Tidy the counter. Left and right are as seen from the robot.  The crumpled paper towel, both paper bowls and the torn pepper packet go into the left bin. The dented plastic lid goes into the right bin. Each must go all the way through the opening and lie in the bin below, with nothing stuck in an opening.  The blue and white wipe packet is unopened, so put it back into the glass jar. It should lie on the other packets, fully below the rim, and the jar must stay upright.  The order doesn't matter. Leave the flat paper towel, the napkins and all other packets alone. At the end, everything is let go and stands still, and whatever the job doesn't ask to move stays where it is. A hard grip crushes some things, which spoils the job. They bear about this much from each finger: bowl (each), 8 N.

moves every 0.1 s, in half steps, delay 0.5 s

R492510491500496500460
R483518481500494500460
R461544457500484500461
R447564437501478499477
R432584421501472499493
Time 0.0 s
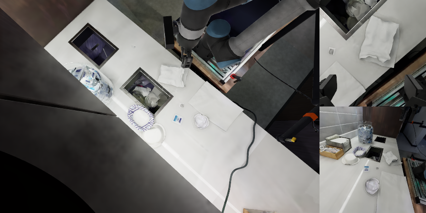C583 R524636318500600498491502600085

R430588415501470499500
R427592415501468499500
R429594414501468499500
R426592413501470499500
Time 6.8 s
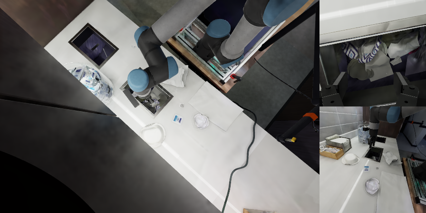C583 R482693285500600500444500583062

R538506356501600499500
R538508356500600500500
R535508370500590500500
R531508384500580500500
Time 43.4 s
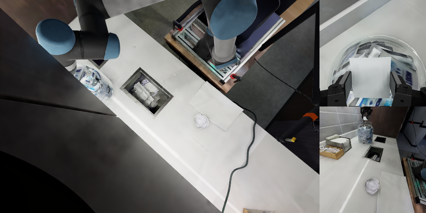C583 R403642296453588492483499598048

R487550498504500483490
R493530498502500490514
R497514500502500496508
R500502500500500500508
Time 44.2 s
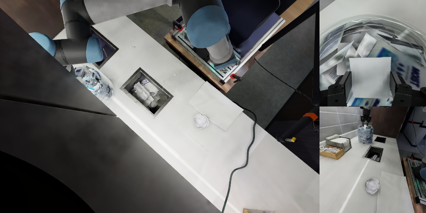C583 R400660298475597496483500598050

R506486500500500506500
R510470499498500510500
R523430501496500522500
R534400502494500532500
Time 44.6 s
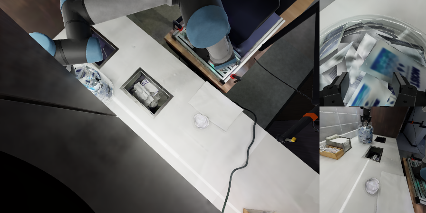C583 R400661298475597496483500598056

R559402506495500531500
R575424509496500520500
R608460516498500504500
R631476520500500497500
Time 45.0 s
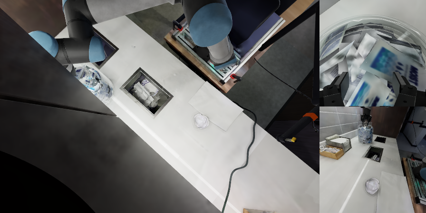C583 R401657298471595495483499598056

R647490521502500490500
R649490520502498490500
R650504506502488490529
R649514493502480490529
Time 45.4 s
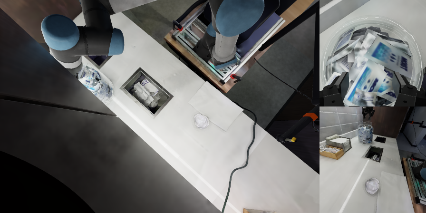C583 R411643300457590493483499598056

R641534469503466489528
R634544455503458489515
R631554442503450489500
R631554442503450489500
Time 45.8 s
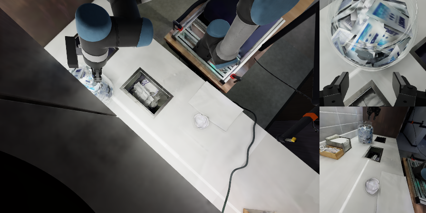C583 R437642304462592493482499598057

R628554442506448489500
R629554444508448491500
R628556442509448492500
R629556444507450493500
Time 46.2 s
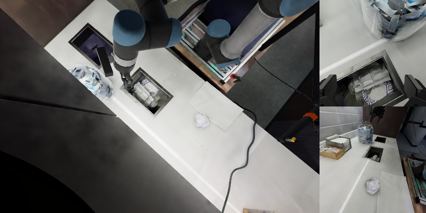C583 R463648298470595488461499592085

R628556445507450493500
R628554445509450492500
R628556442510448494500
R628556442512448495500
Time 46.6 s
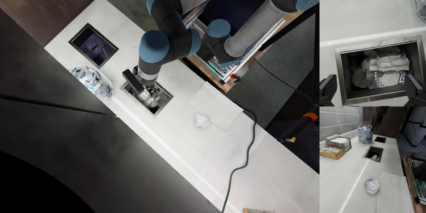C583 R486659288481597484433500574085

R628560445510448496500
R626560446510450496500
R626560446511450498500
R625560445513450499500
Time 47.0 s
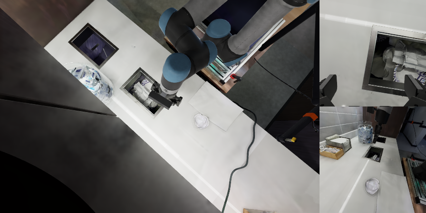C583 R509669277491598485413500549085

R625560445513448499500
R625558445513448499500
R603564454510458502500
R582570462507466502500
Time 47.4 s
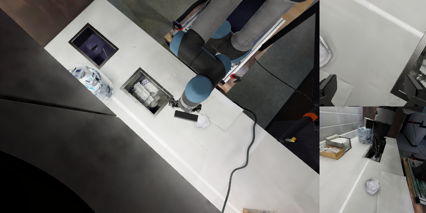C583 R532680267498599490402500519085

R542566478504482502500
R520554490503492500500
R503530500
R501514501
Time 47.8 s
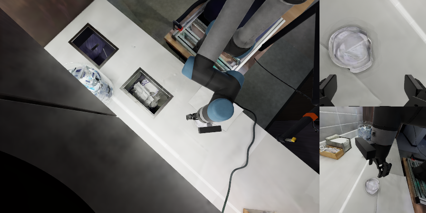C583 R552689258500600497400500490085

hold
hold
R500512500
R499524499
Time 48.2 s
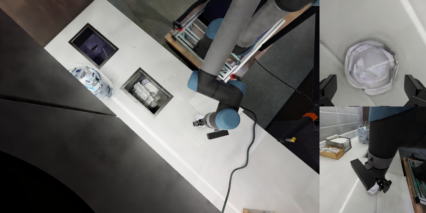C583 R563701253499600500403499476085

R499538499
R499542499
R500540500
R500534500
R501512501500500500460
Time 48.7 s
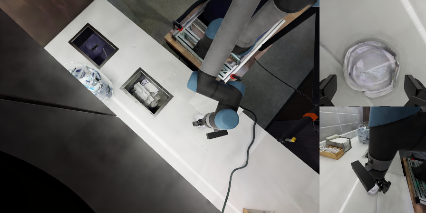C583 R563703253499600500403499476085

R500490503500500500460
R499484501500500500460
R499490499500500500460
R500496497500500500460
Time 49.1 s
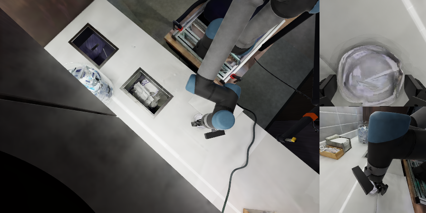C583 R562710253499600500403499476085

R500498497500500500460
hold
hold
hold
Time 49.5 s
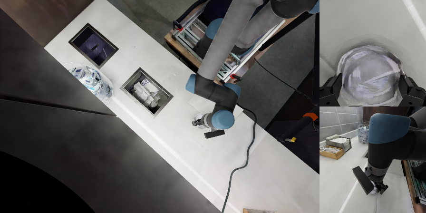C583 R563710254500600500403500476070

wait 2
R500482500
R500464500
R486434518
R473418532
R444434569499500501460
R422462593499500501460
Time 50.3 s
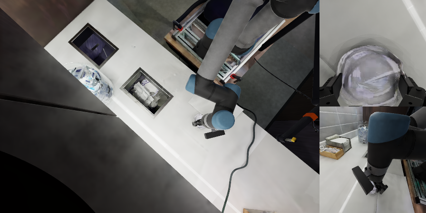C583 R562709253500600500403500476070

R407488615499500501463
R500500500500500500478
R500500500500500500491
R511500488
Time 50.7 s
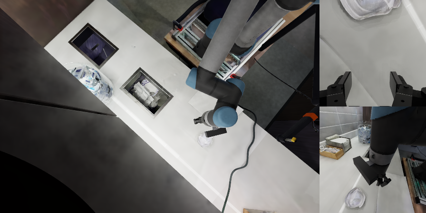C583 R559698257500600501403500476044

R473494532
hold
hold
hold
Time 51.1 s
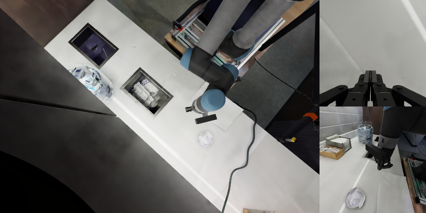C583 R551696268499600500403500476001

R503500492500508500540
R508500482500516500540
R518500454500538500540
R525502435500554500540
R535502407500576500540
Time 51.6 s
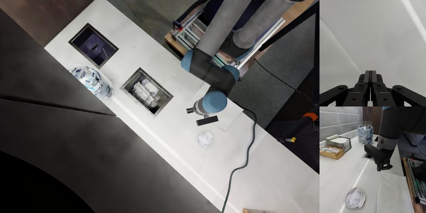C583 R550695269499600500403499476001

R540502398500586500540
R543502389500594500530
R543504389500594500517
R542504393500588500500
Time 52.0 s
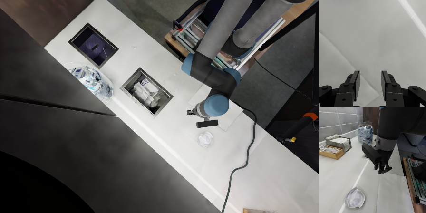C583 R551695266499600500401499485029

R538504399500584500500
R531516424500564500500
R523528445501548499500
R511540474501522499500
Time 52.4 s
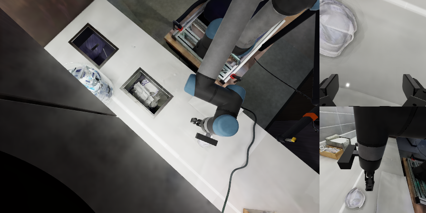C583 R559695245499600500410499544083

R504542486500510500500
R500528497
R501514499
R501506501
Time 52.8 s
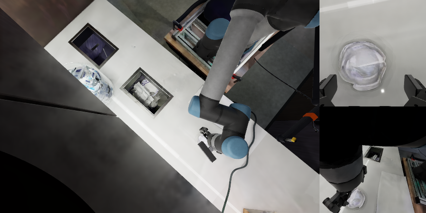C583 R565696228499600500441500581085

R501506501
R501506501
hold
hold
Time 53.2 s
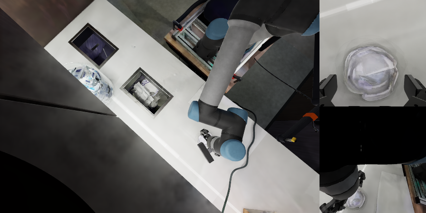C583 R566702226499600500447500585085

hold
hold
hold
R499510499500502500500
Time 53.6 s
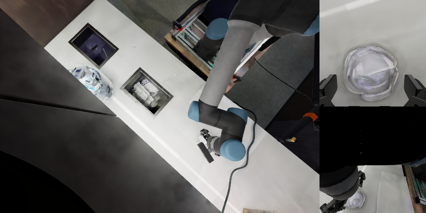C583 R566702226499600500447500585085

R497522500500506500500
R497536500
R499542501
R499538499
R499532501
R499510501500500500460
R499492501500500500460
R499486499500500500460
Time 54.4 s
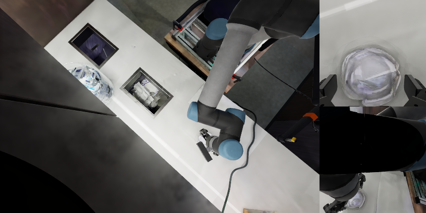C583 R566707226499600500450500586085

R499490499500500500460
R499494499500500500460
R497494497500500500460
R497494497
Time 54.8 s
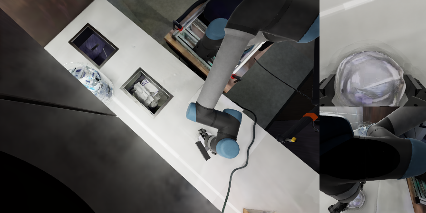C583 R566711226499600500450500586084

R497494497
R499496499
R499496499
hold
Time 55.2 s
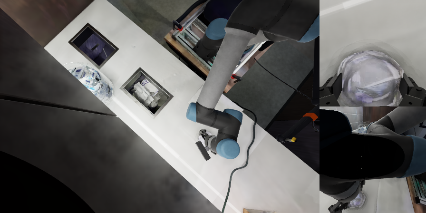C583 R566711226500600501450499586070

hold
R499480501
R499462501
R486438523
R475428544
R450448588
R435476614
R424498634
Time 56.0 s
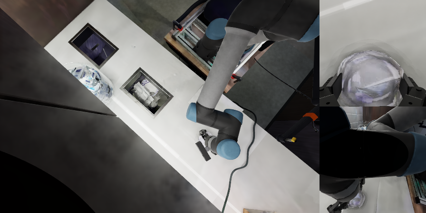C583 R566708226500600501450499586070

R424498632
R426500633
R426500633
R424500634
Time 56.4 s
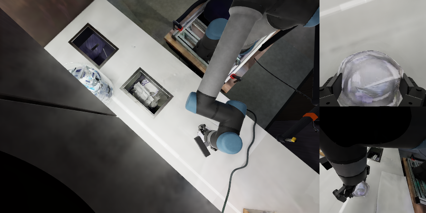C583 R562698233500600501449499586070

R423500633
R420502630
R419502628
R413502625
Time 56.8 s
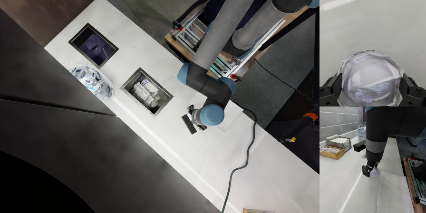C583 R546698261500600501450499586070

R409502624
R404502618
R401504615
R396504609
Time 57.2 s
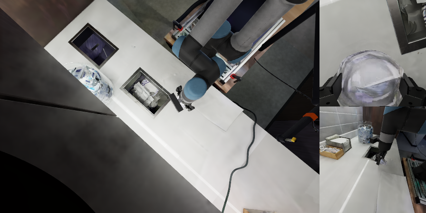C583 R531697285499600501450499586070

R392504607
R389502601
R385502600
R381504595
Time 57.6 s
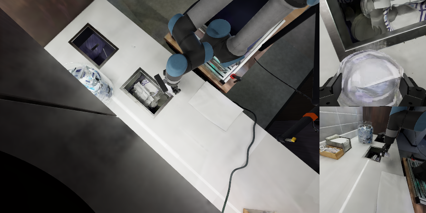C583 R514697307499600501450499586070

R377504591
R373504583
R369504579
R365504571
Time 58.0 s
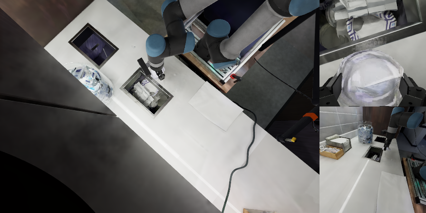C583 R494697326499600501450499586070

R364504567
R361504560
R359506556
R358506551
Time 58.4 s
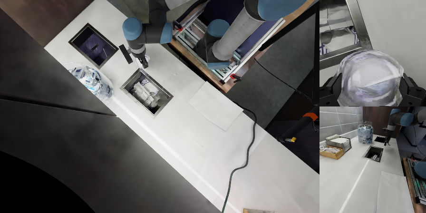C583 R474697341499600501450499586070

R358506551
R357506550
R357508550
R365518547
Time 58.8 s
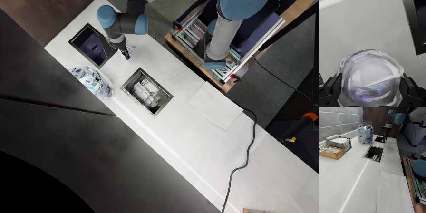C583 R449697354499600501450499586070

R374528545
R416568529
R451600517
R486598505
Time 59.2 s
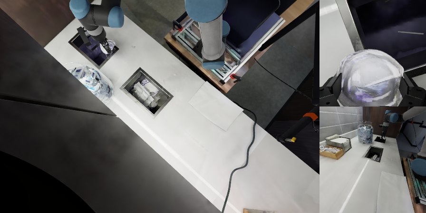C583 R422697363499600501450499586070

R494574502
R501542499499500499515
R503524497499500499515
R503512497499500499515
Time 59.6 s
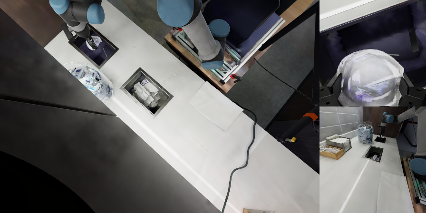C583 R398703372499600501450499586070

R504510499499500499511
R504510499
R504510499
R501506499
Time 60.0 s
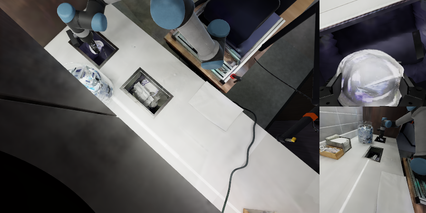C583 R397714372499600501450499586072

R500504500
hold
hold
hold
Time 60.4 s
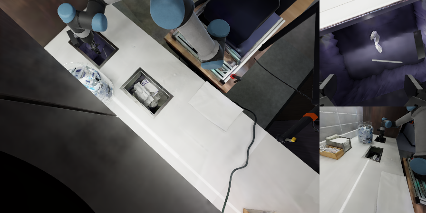C583 R397715372499600500450499586085

hold
R500486500
R500472500
R500432500
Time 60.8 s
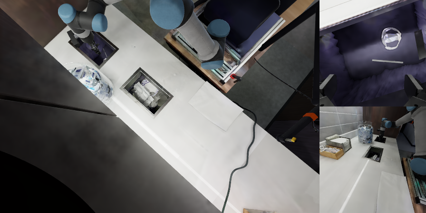C583 R397715372500600500450500586085

R497400500
R497378500
R497378500
R497404500
R497430500
R500464500
